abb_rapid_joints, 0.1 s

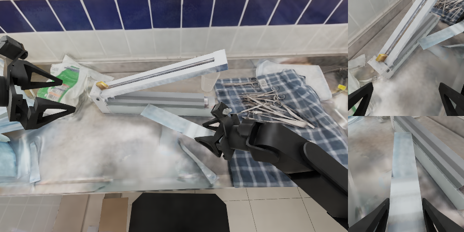R joints -5 35 37 -122 -36 12 49, 405 -53 99, 39 71 -59, 87 -50 -3, 49. L joints 69 -88 -88 118 73 -21 -24, 444 290 218, 45 -59 -67, -80 -60 0, 99. Torso joints 12. Base. Camera 220 24 503, 51 1 -86, 1 -100 -1
T_ROB_R: MoveAbsJ [-5.4,35.3,37.1,-122.2,-36.2,11.7,48.8], vmax, fine, tool0;
T_ROB_R: g_MoveTo 49.0;
T_ROB_L: MoveAbsJ [69.0,-88.4,-88.4,117.7,73.4,-21.3,-24.0], vmax, fine, tool0;
T_ROB_L: g_MoveTo 98.8;
Set_torso [12.2];
Set_base [0.0,0.0,0.0];

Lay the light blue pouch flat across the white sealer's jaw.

T_ROB_R: MoveAbsJ [-2.0,33.4,36.0,-125.3,-30.1,4.2,51.2], vmax, fine, tool0;
T_ROB_R: g_MoveTo 44.0;
